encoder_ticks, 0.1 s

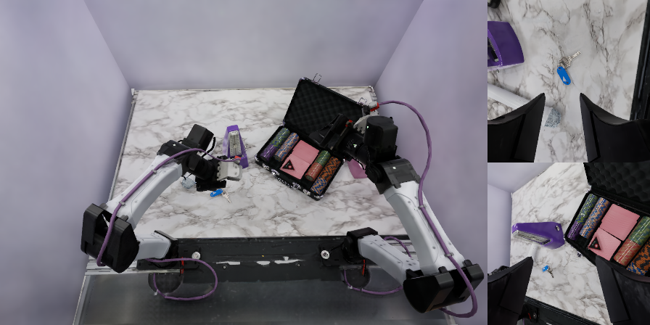R joints 11 52 54 -28 -10 38, 288 -194 269, 83 35 -44, 0 -79 -62, 84. L joints -28 74 60 -55 25 62, 215 145 140, 6 -51 -86, -99 5 -11, 46. Camera -171 60 941, 50 -1 -87, -2 -100 0
2170,2644,2667,1727,1934,2481,84,1726,2887,2726,1417,2337,2751,46

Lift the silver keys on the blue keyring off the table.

2170,2644,2667,1727,1934,2481,84,1630,3006,2806,1327,2239,2981,46
